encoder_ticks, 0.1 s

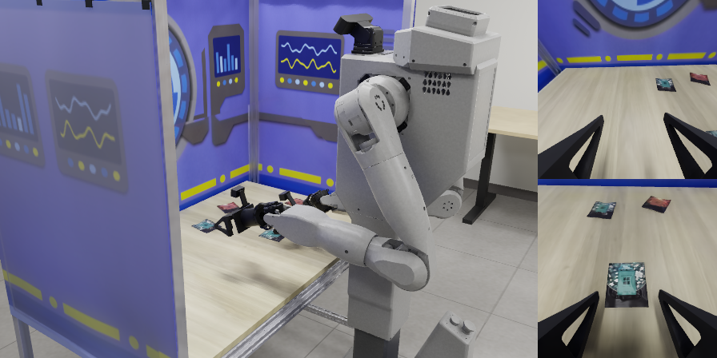R joints 15 -17 39 115 -32 -32 -49, 404 -16 43, 76 3 -65, 5 -100 1, 89. L joints -31 3 3 -127 4 26 0, 445 251 153, 94 1 -35, 2 -100 0, 88. Camera -612 1464 884, 55 -76 -34, -81 -59 0
2217,1856,2495,3352,1686,1685,1494,89,1697,2079,2085,606,2090,2348,2052,88

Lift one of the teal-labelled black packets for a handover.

2207,1864,2495,3363,1679,1658,1480,89,1699,2079,2084,604,2089,2352,2051,88
